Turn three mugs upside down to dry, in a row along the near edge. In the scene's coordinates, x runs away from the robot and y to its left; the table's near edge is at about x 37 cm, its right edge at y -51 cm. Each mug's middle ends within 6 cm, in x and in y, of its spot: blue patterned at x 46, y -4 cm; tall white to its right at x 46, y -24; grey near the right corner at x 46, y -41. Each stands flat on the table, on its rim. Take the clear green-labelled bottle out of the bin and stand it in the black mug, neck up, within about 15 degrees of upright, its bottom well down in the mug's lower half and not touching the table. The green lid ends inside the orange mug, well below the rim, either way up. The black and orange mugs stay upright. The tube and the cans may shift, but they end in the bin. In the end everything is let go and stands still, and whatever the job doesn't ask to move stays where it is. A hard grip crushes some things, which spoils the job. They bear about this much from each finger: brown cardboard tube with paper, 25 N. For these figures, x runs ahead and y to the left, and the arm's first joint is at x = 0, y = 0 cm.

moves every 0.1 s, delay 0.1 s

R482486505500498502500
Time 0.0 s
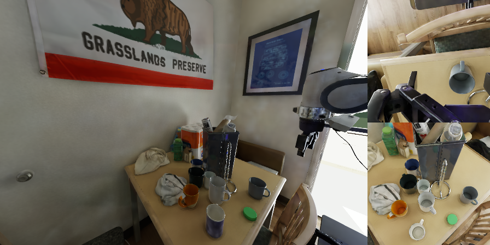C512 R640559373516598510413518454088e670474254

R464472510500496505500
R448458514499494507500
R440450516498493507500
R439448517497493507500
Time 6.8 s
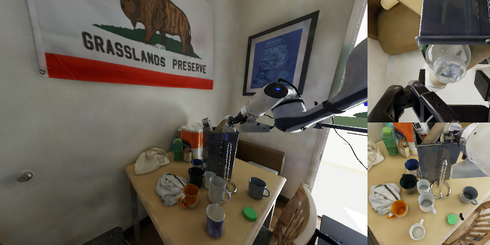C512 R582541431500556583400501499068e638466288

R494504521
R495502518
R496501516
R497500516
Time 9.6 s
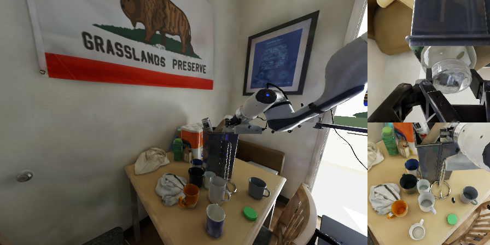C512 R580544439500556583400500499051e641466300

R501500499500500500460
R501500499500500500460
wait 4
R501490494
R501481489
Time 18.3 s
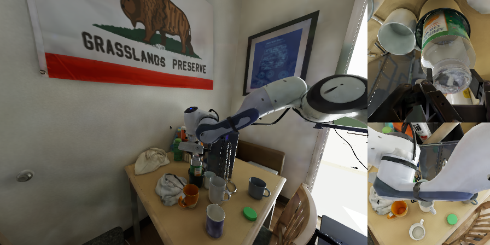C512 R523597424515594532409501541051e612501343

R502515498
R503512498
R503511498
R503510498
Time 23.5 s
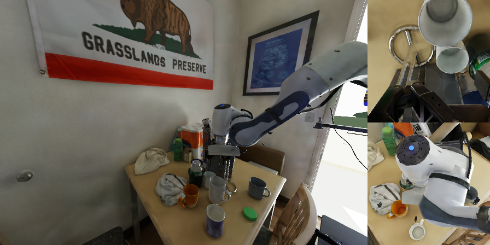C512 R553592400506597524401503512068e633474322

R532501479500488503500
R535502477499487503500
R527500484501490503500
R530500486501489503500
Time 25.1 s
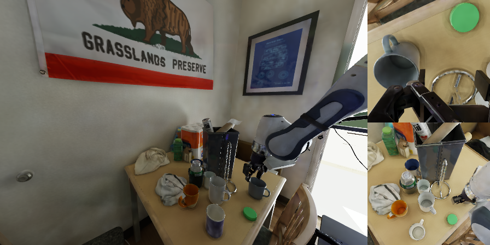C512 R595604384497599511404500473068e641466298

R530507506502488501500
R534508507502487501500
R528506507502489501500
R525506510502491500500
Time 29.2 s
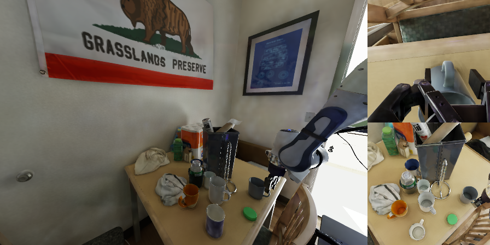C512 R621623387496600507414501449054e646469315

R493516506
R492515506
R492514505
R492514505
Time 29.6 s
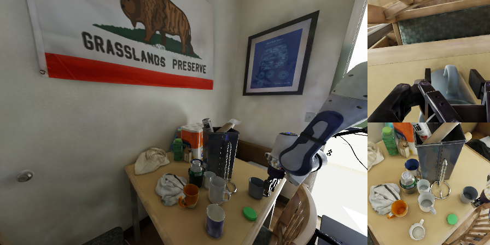C512 R621627388496600507414500449054e647471320

R493513505
R493511504
R493508504
R494506504
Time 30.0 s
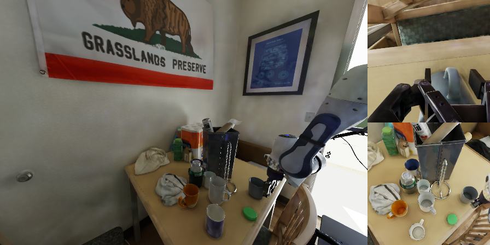C512 R621629388496600507414500449054e647473322

R494504504
R494504504
R494504504
R495504503
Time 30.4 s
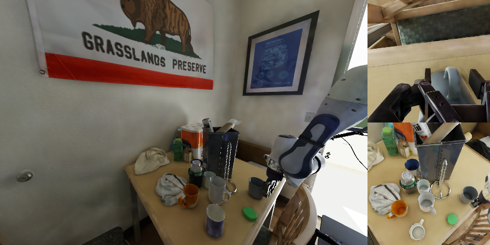C512 R620629388496600507414500449054e646473323

R496503502
R499502501
hold
hold
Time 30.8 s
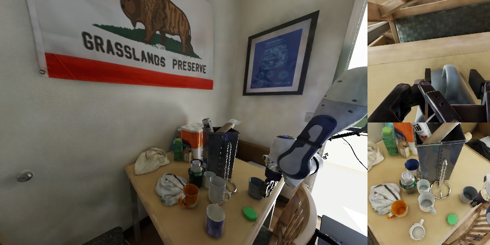C512 R619630389495600507414499449054e646474325

hold
hold
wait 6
R500499499500500500460
R500499499500500500460
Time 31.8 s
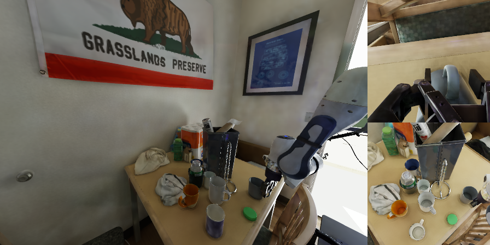C512 R619631389495600507414499450051e646474325

R500499499500500500460
R500499499500500500460
R500499499500500500469
R500499499500500500479
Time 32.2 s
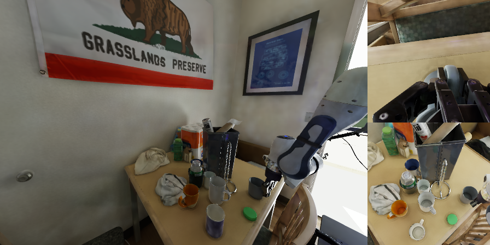C512 R619630389495600507414499450012e646474325

R500499499500500500488
R500499499500500500488
R500499499500500500488
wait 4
R500491498498503498490
R499483497495506497490
R499477495490510494490
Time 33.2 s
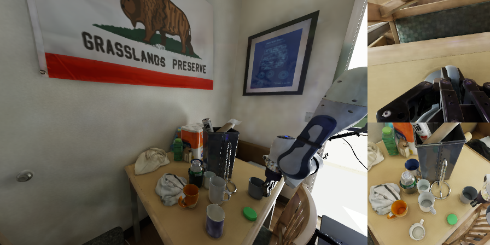C512 R619630388496600506413499451012e646473323

R497472496487514493490
R496470498484517492490
R494471498482519493490
R494474498481520494490
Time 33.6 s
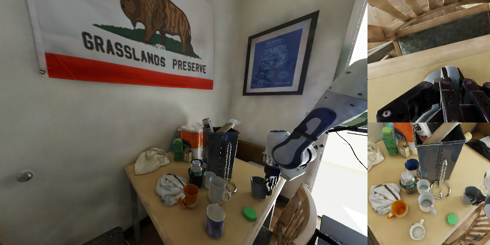C512 R620623386504600492407501464012e645471319

R495476498480521495490
R495478498479521496490
R496480498478521497490
R497483500477521498490
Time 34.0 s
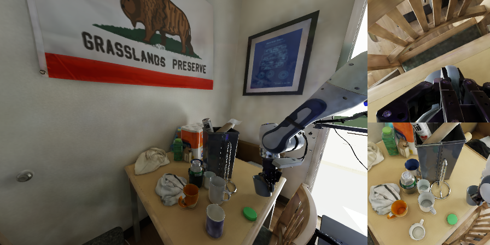C512 R620616383506596473401501483012e645471319

R499486503476521499490
R500489505476522501490
R501491507476522502490
R501493510476522504490
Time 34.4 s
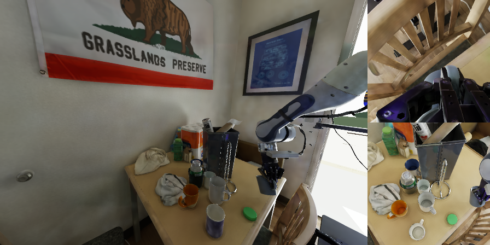C512 R622611382500588453400501503012e646474325

R501494511476522504490
R500495514476522506490
R499496517476521506490
R497499521476521508490
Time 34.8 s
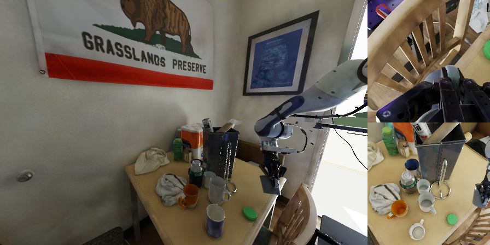C512 R624608383485577438403500524012e650479334

R496500524476521509490
R494503527476521510490
R494505529476521511490
R492507532477521512490
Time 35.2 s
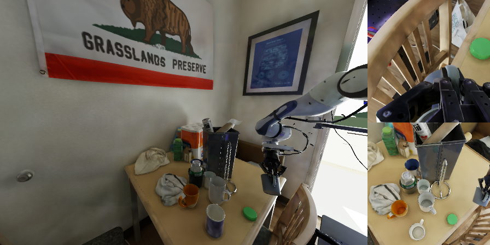C512 R624608388466562429410500543012e655488345

R492509533477521513490
R491511535478521514490
R491511534479520515490
R493509527484514512490
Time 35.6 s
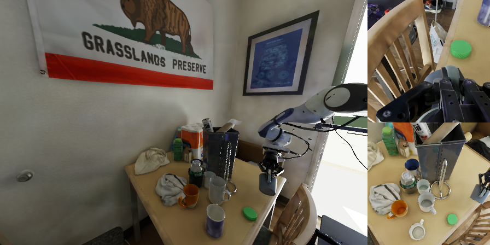C512 R623610395448547429419499559012e660499353

R495509524485514512490
R495507521485513512490
R494504518487512511490
R497505515488511511490
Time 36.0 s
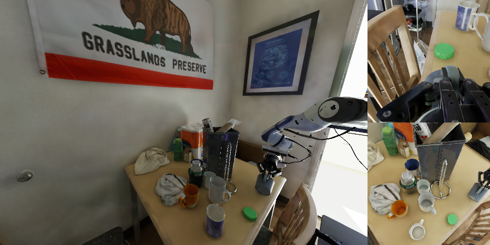C512 R622613401433532433429499571012e666511359

R498506513489510511490
R498505511489509511490
R497503509491507509490
R497504507493505507490
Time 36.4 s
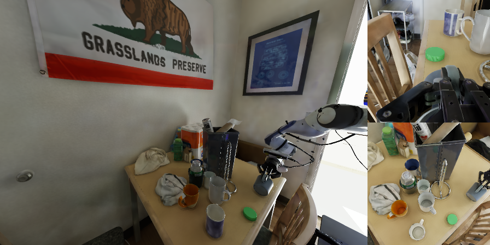C512 R623616403426524437435499576012e669516361

R497504506494504506490
R496503505494503506490
R496503505495503505490
R496503504495502505490
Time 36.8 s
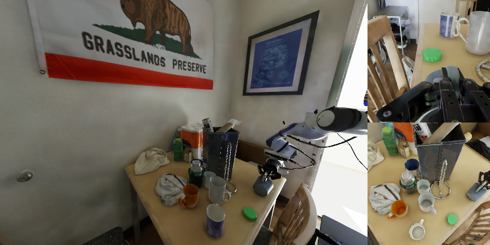C512 R623617404423520439438499578012e671519362

R496503504495502504490
R496503504496501504490
R496503504496501504490
R496503503496501504490
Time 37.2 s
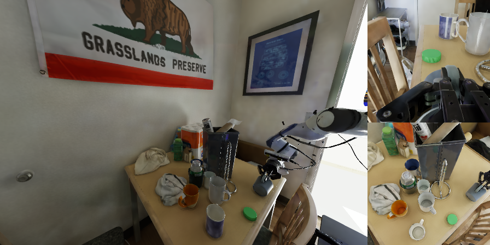C512 R623617404423519439438499578012e671520362

R496503503496501503490
R498502502497501502490
R499502502
hold
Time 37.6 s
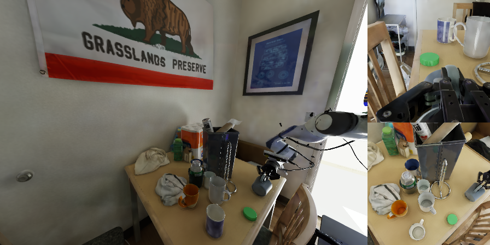C512 R622617405422514439439500579012e671524363

hold
hold
hold
hold
R500502500501500499514
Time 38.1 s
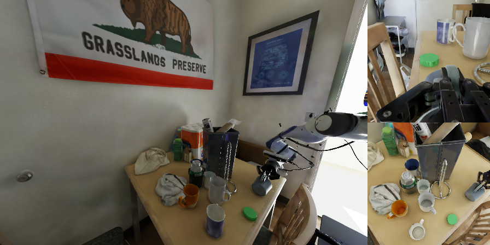C512 R622617405422513439439500579012e672524363

R500502500501500499512
R500502500501500499512
hold
hold
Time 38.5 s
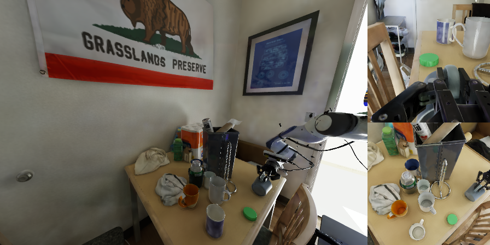C512 R622617405422514439439500579024e672524363

hold
hold
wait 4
R500500498506500493500
R500499499511500487500
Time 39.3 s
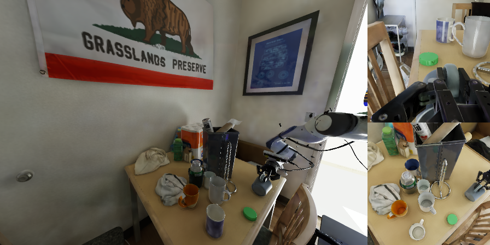C512 R622618405422515440439500579024e671522363

R501499498515500481500
R503498494517499478500
R505498491518498476500
R506498489518498477500
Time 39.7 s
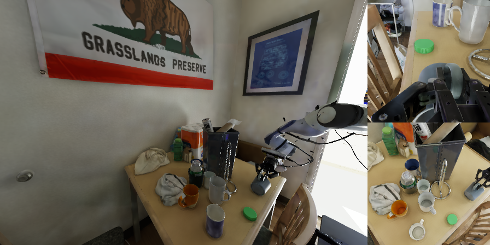C512 R621618408426537444440500580024e666511359

R507499488518498477500
R508499487518499478500
R508499487517499478500
R508499487517499477500
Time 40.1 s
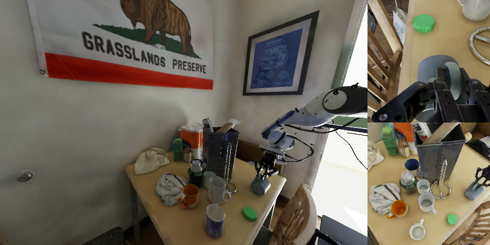C512 R621618408437562453439499579024e659496351

R508499487517499477500
R508499488516500476500
R508498489516500477500
R508498489516501477500
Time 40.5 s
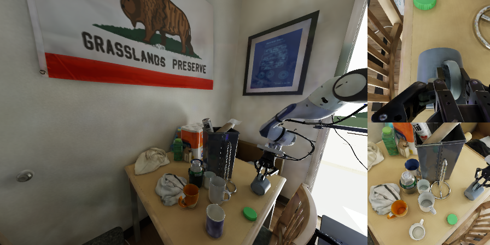C512 R621619408454581465438499579024e652485341

R508497490516501477500
R508497490516501477500
R508497490515501478500
R507496490515501478500
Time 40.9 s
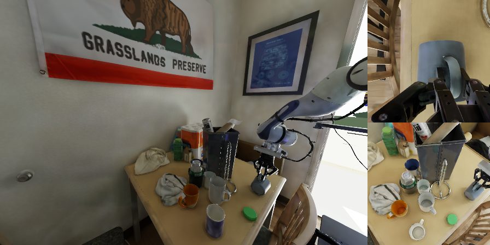C512 R622619409474595481438499579024e646478332

R507496490515501478500
R506495491515501478500
R505495492516501479500
R505495492516501480500
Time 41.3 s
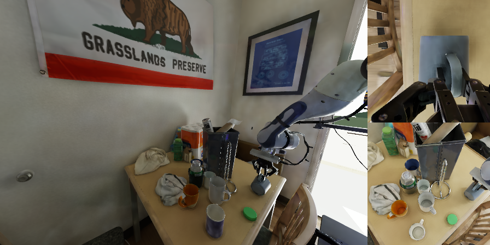C512 R623619408497600497438500578024e642475326

R506496493516501480500
R507496493515502480500
R507497495516502480500
R507497496516502480500
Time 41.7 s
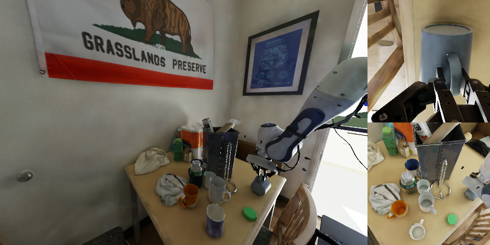C512 R623619408518597514437500578024e638473322

R507498498516502480500
R508499499516502479500
R511500501516503477500
R512501504517503476500
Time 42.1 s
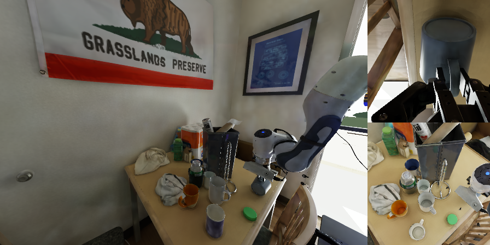C512 R622618406533590528437499577024e634473320

R512501507513503482500
R511500511508502487500
R512498513505502492500
R514496515503502494500
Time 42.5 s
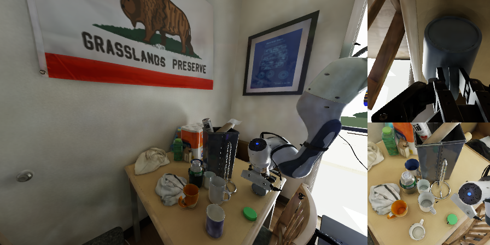C512 R622620404545581537437499578024e629474319

R514496513503502494500
R512496511502502494500
R509498509502501496500
R504500506
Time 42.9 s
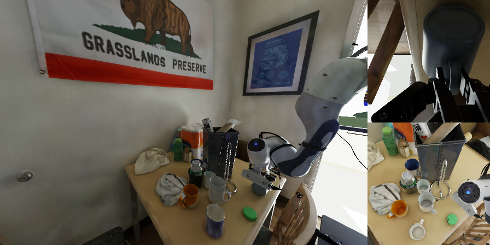C512 R625618407548579538439500579024e628475320

R502501503
hold
hold
hold
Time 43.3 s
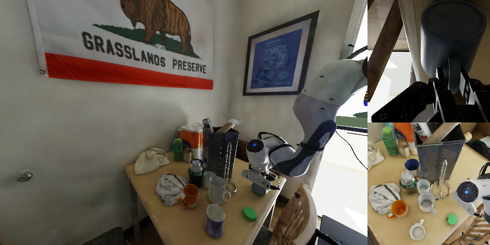C512 R626619408549578538439500579024e627475321

hold
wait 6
R500499499500500500476
R500499499500500500476
R500499499500500500479
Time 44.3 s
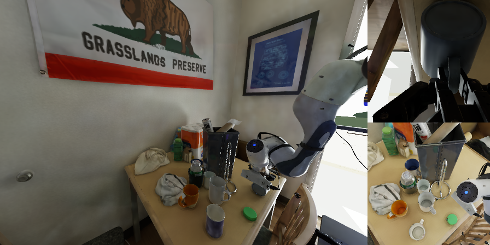C512 R626619408549578538439500579016e627475321

R500500498499500500487
R500500498499500500487
R500500498499500500487
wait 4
R503493501496502504490
R506487503493503509490
R512483508489505515490
